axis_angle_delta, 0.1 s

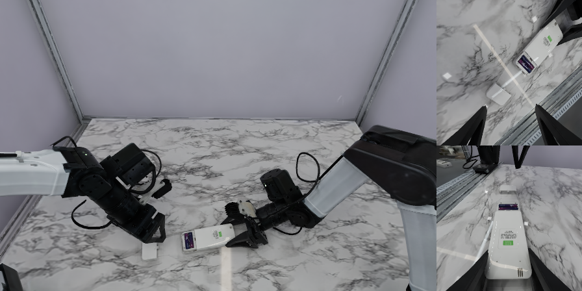R 209 -26 13, -17 87 -45, 98 19 1, 54. L 172 159 82, 6 -35 -94, -55 -80 26, 71. Camera -166 2 638, 76 0 -65, 1 -100 1

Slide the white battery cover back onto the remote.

right position: 0.0 -0.1 -0.3; rotation: -0.82 -0.27 -0.51 0.5; gripper: 1.4
left position: 0.1 0.8 -1.1; rotation: -0.41 -0.39 -0.83 17.0; gripper: 7.2
